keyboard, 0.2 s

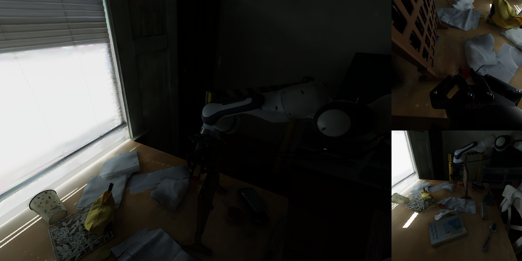R 12 628 603, -30 72 -63, -92 -5 39, 31. Camera 668, 1 54 84, 100 -2 0

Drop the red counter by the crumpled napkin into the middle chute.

> d4 r40 s5 i6 q8 j3 x31
